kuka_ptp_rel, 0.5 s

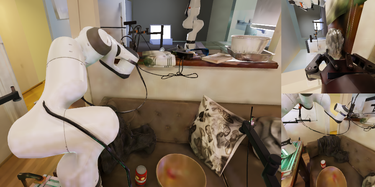R joints 29 53 -41 -78 -33 208 -30, 905 145 798, 95 15 -26, -26 -3 -97, 57. Camera -282 -255 1072, 87 20 -44, 23 -97 0

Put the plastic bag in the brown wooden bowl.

PTP_REL {A1 4.06, A2 -1.91, A3 -3.94, A4 -6.10, A5 1.83, A6 2.77, A7 -1.05}
GRIP(1.7)
